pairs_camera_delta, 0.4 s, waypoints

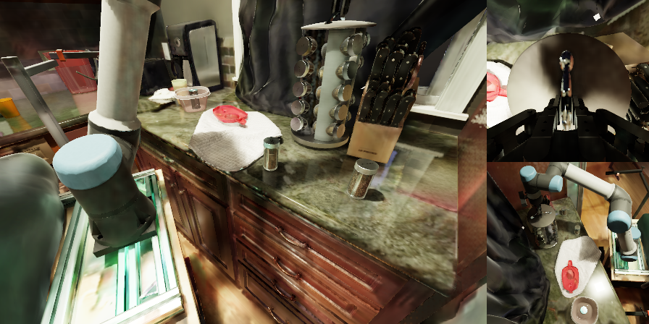R 249 -398 508, 3 82 57, 75 36 -56, 13. Camera 349, -4 -82 -57

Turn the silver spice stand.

position x=+1 y=+0 z=+0 rotation rx=-0.9 ry=-30.1 rz=-21.4 grip=-13
